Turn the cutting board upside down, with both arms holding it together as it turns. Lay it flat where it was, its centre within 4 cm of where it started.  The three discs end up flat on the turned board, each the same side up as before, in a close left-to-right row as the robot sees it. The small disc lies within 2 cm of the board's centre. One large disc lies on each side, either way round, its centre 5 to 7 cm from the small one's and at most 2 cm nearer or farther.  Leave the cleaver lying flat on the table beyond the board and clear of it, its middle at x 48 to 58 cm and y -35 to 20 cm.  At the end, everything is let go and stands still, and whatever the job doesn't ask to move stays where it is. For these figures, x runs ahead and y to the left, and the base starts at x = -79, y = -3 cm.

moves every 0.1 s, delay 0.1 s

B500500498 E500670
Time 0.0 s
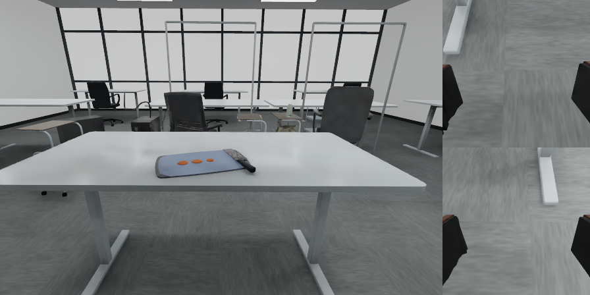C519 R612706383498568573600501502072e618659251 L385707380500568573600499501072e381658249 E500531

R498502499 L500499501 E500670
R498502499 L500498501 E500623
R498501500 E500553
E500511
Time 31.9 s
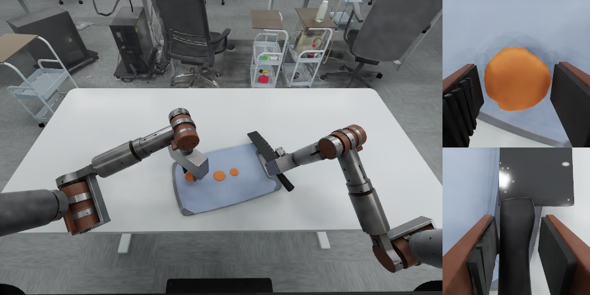C553 R555667363480590539590501544027e609641281 L464672350501600500581500441044e402622309 E500553

R528499552500495499490 L439500508500487500500
R527498553500495500490 L439500507500487500500
R527497553500494500490 L446502506499487500500
R528498552500494500490 L455504506499488500500
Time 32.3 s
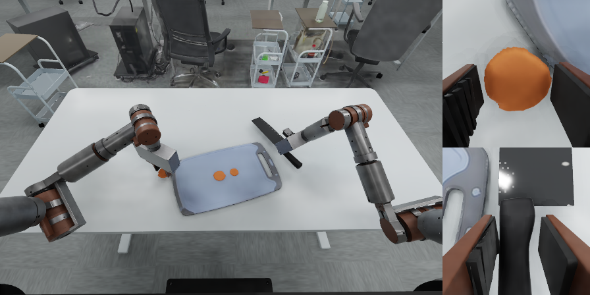C553 R565667383477590537585501552027e614634294 L442672352501600500590499456044e387626306 E500553

R527497552500494500490 L471509504500493500500
R527497552500495500490 L484513501
R526497553501495500490 L493511500
R526497552501494500490 L499509500500499500500e503504495
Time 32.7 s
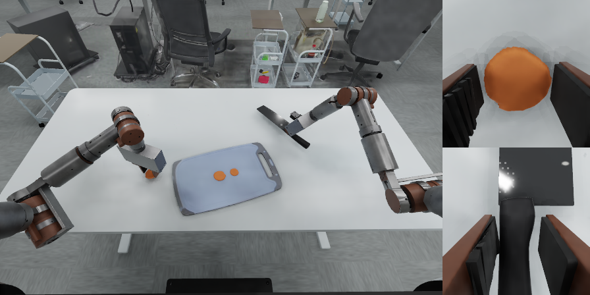C553 R577668406474590535580500560027e616623308 L434677353501600500593499462044e380628303 E500553

R521504541500495500490 L500506500e504504496
R515511531499496500490 L500505499
R507513517 L500502500500500500516
R501514504 L500500500500500501516
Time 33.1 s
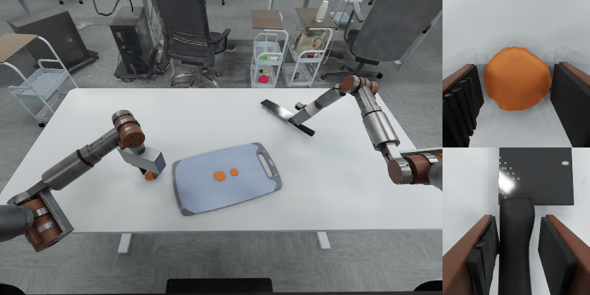C553 R585672419472590533576500564027e616613318 L433679353500600500593500463054e380629302 E500553

R500512500
R499509500
R499506500
R500504499
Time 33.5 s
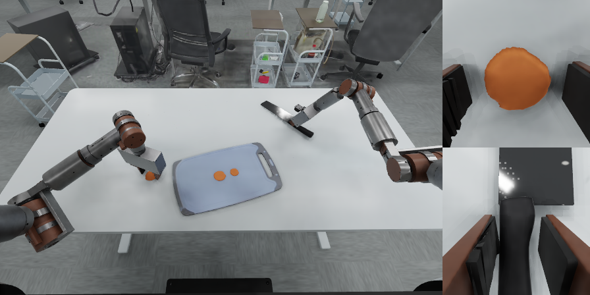C553 R585676420472590533577500564027e615612318 L433679353500600500593500463059e380629302 E500553

R500501500500499500523
R500500500500499500523
R500499500500500500510
hold
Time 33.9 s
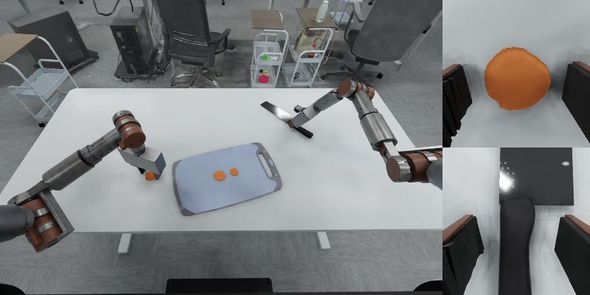C553 R585677420472590533576500565049e615612318 L433679353500600500593500463059e380629302 E500553

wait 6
R500494500 L500493500
R500487500 L500487500
R495476496500499499508 L500481501
R491467492500497498508 L500476500
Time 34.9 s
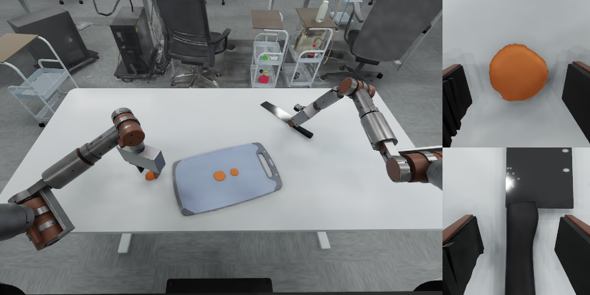C553 R583671419471590532576500566055e614612318 L433675353499600500593501463059e381628303 E500553

R476478480498493496500 L500480501
R463490468496490494500 L501485501
R457496464496489493500 L501492500
R456499463497489493500 L500498501
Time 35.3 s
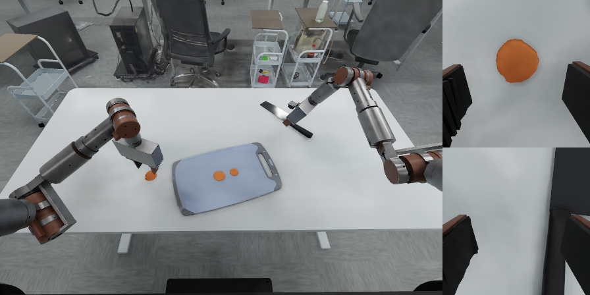C553 R570664407476594525566497575057e611613317 L433668353500600500593500463059e381626305 E500553

R456500462497489494500
R456500463496489494500
R455500463496489494500
R455499462497490494500
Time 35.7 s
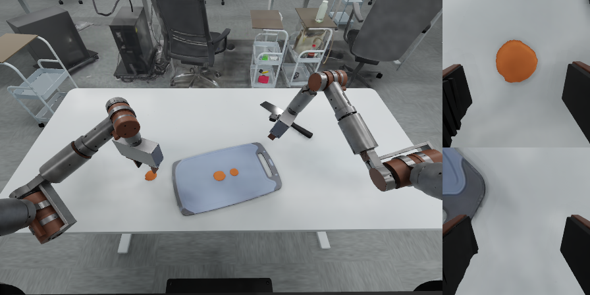C553 R549665388483597514551497586057e600616315 L433668353500600500593500463059e382626305 E500553

R455499462497490494500
R455499463496489494500
R455499462496489494500
R455498462497490494500
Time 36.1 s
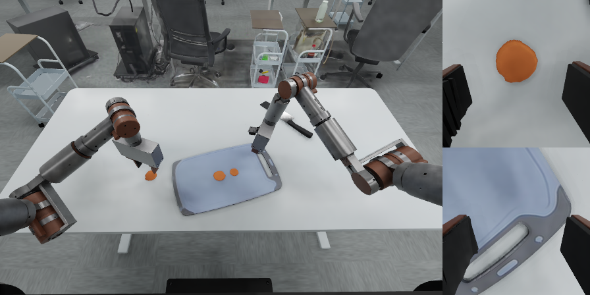C553 R530665371491599506536497593057e587615313 L433668353500600500593500463059e382626305 E500553

R455500463496489494500
R456503464496488493500
R469511475498492495500
R482519485499496498500
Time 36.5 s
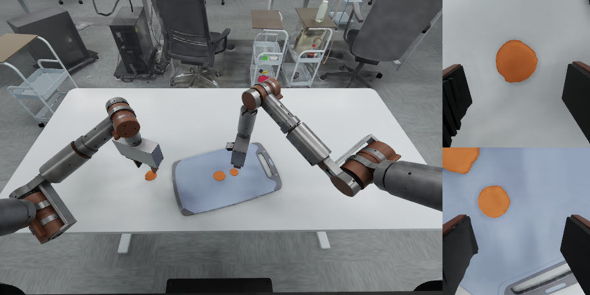C553 R516665357498600501524499597057e578609308 L435664353500600500592500462059e383622305 E500553

R493519493
R498515498499498499500
R500511499
R500507499
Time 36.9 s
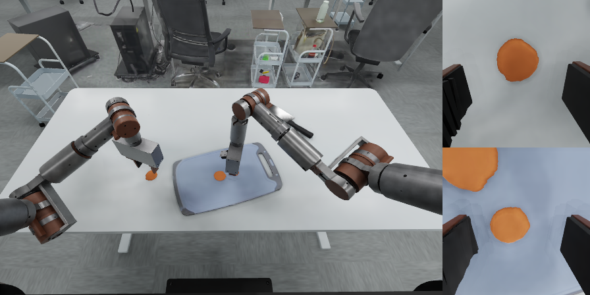C553 R516671356500600500523500597057e575609307 L436664353500600500592500462059e384622305 E500553

R500503500
hold
hold
hold
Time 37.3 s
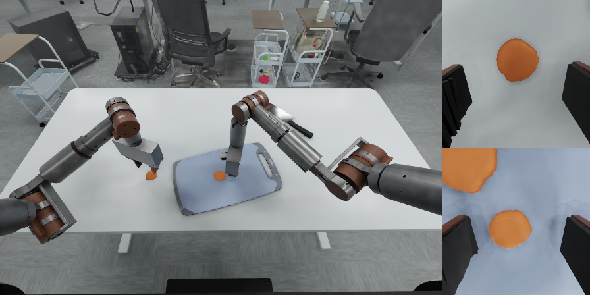C553 R516672356500600500523500597057e575609306 L436664353500600500592500462059e384622305 E500553

R501500499
R501501499
R501502499
R501502498
R500501498
R500501499
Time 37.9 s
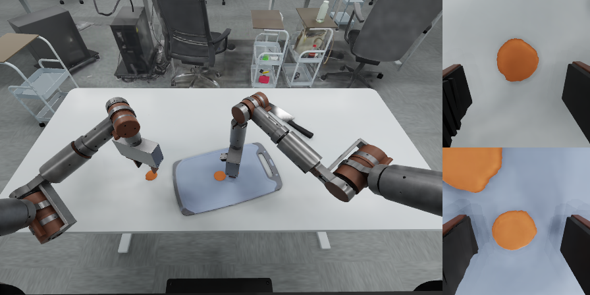C553 R516673355500600500522500597057e576610306 L436664353500600500592500462059e384622305 E500553

R501501499
R501501498e505498503
R501501498e505498504
R502501499
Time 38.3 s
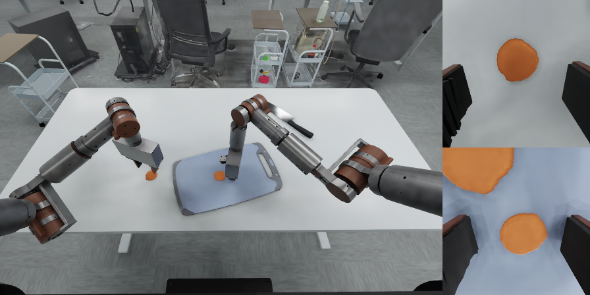C553 R516674353500600499522501598057e576610306 L436664353500600500592500462059e384622305 E500553

R501501500
R500502500
hold
R500501500
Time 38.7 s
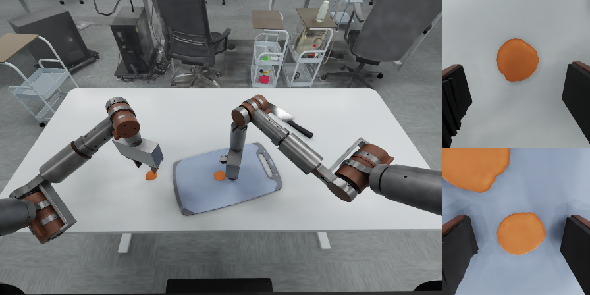C553 R516674354499600500522500598057e577610306 L436664353500600500592500462059e384622305 E500553

R500501500
R500502500
R500502500
R500500500
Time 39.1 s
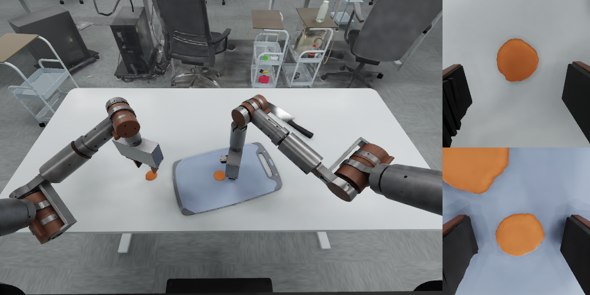C553 R516674354499600500522500598057e577610306 L436664353500600500592500462059e384622305 E500553

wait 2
R501498500
R501497500
R500498500
R500499500500500500472
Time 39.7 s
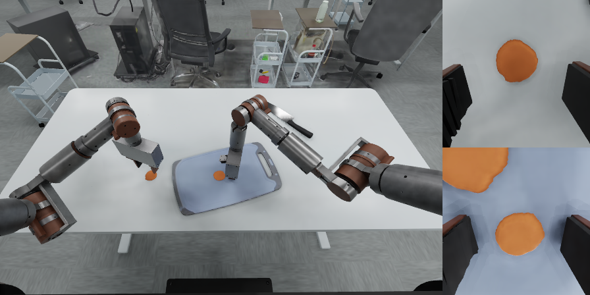C553 R516674354499600500522500598047e577610306 L436664353500600500592500462059e384622305 E500553

R500500500500500500472
R500500500500500500492
R500499500500500500495
R500499500500500500495
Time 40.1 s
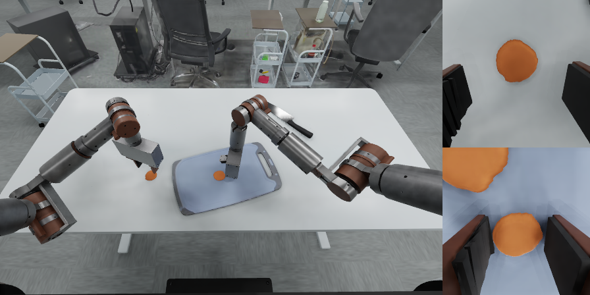C553 R516674354499600500522500598035e577610306 L436664353500600500592500462059e384622305 E500553

R500499500500500500495
R500497500500500500505
R500495500
R500488500
R500481500
R499488501
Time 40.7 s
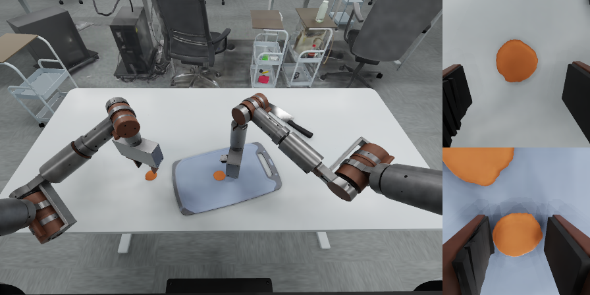C553 R516670353500600500522500598035e577610307 L436664353500600500592500462059e384622305 E500553

R499497501
hold
hold
R507499501500502500500
R514499502500504500500
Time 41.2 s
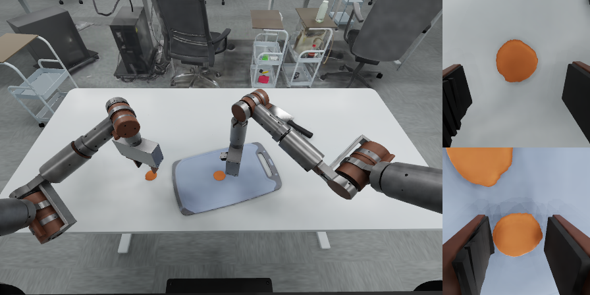C553 R517669354500600501523500597035e579610307 L436664353500600500592500462059e383622305 E500553

R529500506500507500500
R541500507500511500500
R551501509500514500500
R557501510500515500500
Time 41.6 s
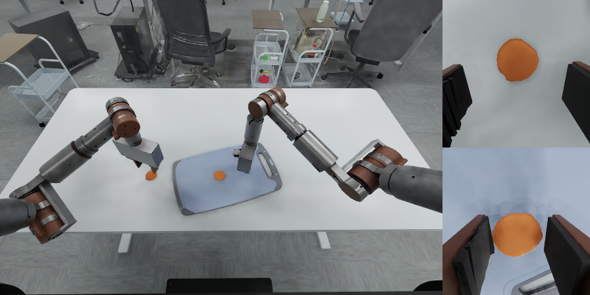C553 R533669357499600501538500593035e590614307 L436664353500600500592500462059e384622305 E500553

R559501511500515500500
R559501511500515500500
R559500511500516499500
R559500510500516500500
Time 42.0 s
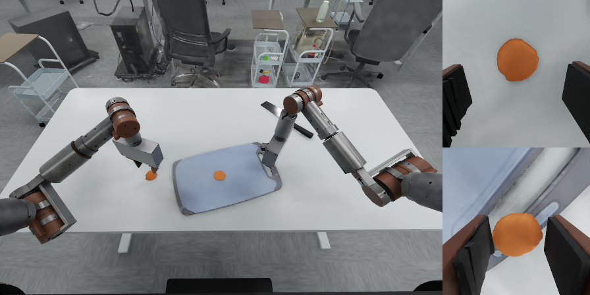C553 R559669362500600501559500581035e607619306 L436664353500600500592500462059e384622305 E500553

R551503509500514500500
R542506507500513499500
R526509504500508500500
R513513501500503500500
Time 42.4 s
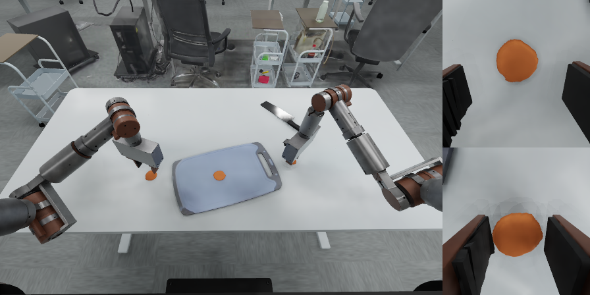C553 R577672365500600501573500569035e617621303 L436664353500600500592500462059e384622305 E500553

R505512500
R501509499
R500506499
R500504500500501500500
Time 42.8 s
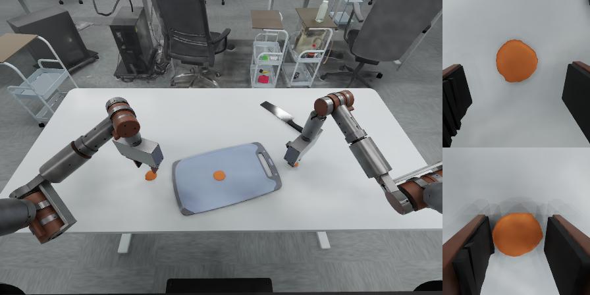C553 R577675365500600501573500568035e619622302 L436664353500600500592500462059e384622305 E500553

R500501500500501500514
R500500500499500500514
hold
hold
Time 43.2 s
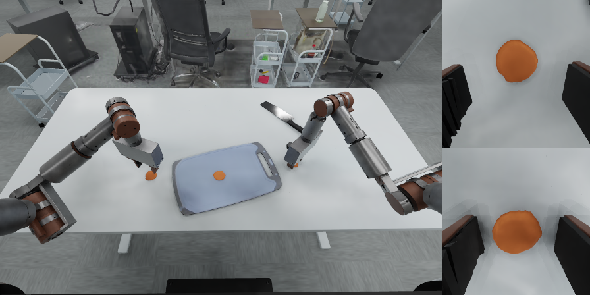C553 R578676365500600500574500568048e619622302 L436664353500600500592500462059e384622305 E500553

hold
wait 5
R500494500
R500487500
R487483498501502500520
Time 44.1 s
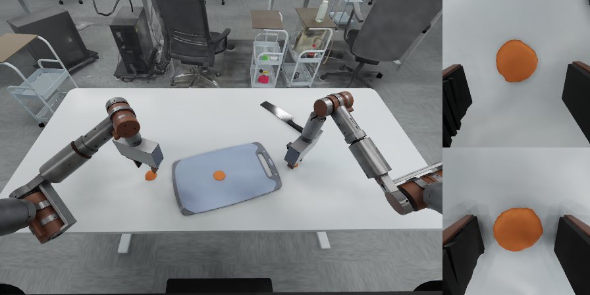C553 R577673364500600500574500567056e616621302 L436664353500600500592500462059e384622305 E500553

R474480496501503500520
R457487492500503501500
R446496491500504501500
R442498489500504500500
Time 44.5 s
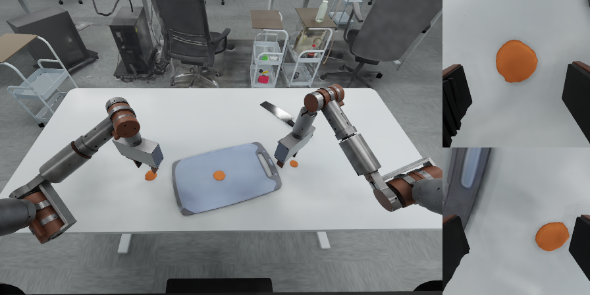C553 R562669361500600500578500562069e606620304 L436664353500600500592500462059e384622305 E500553

R442498489500504500500
R441498489500504501500
R441498488500504501500
R442498488500504500500
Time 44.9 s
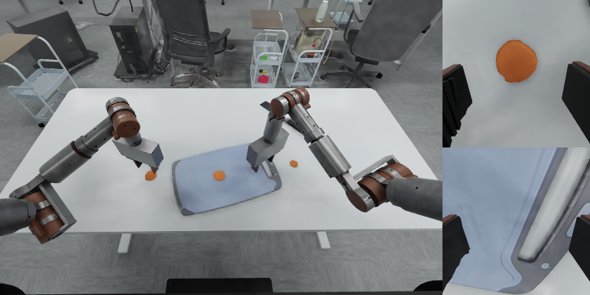C553 R537669357500600500583500556069e588618303 L436664353500600500592500462059e384622305 E500553

R442498488500504500500
R443498489500503501500
R444498489500503501500
R455499491500503500500
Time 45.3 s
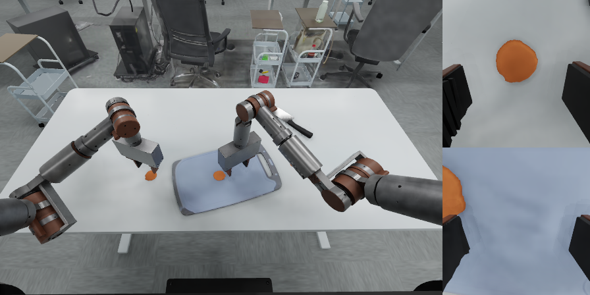C553 R510669352499600500586500550069e569611301 L436664353500600500592500462059e384622305 E500553

R466500492499503500500
R478504495
R489507498e498491505
R495507499e504495507
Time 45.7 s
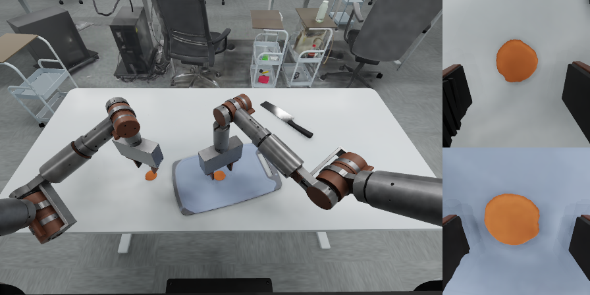C553 R501671350499600499587502548069e561606301 L436664353500600500592500462059e384622305 E500553

R500506501
R501503500
hold
hold
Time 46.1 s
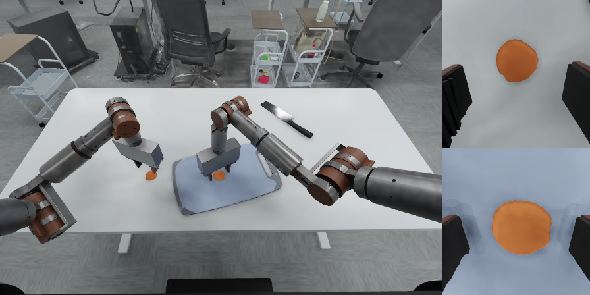C553 R501673350499600500587501549069e562605302 L436664353500600500592500462059e384622305 E500553

hold
R500500500
R501501500
R501502500
R502502500
Re507499505
R501501499e507498506
R502501501
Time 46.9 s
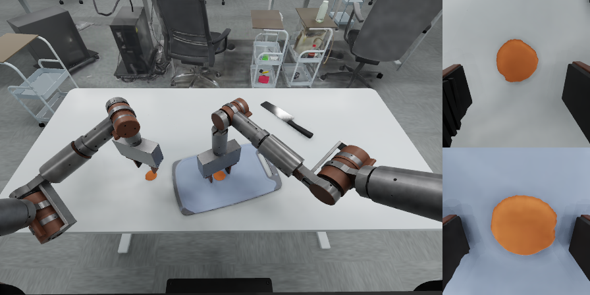C553 R502674350499600499587501549069e563605303 L436664353500600500592500462059e384622305 E500553

R502502500
hold
R501501500
R500502500
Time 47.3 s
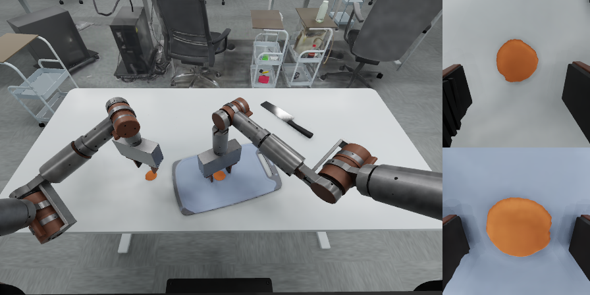C553 R502674350499600500588501548069e564605304 L436664353500600500592500462059e384622305 E500553

R500502500e505497505
R500500500
R500500500
hold
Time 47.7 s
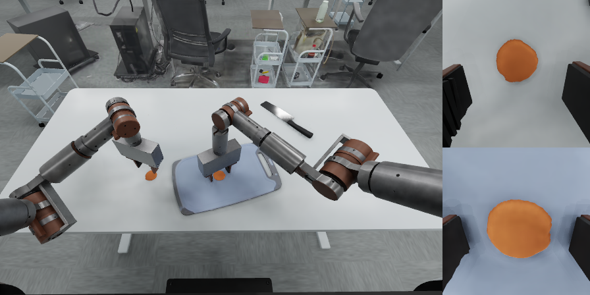C553 R502674350499600500588501548069e565604305 L436664353500600500592500462059e384622305 E500553

R500499499
R501498499
hold
R500500500500500500469
R500500500500500500469
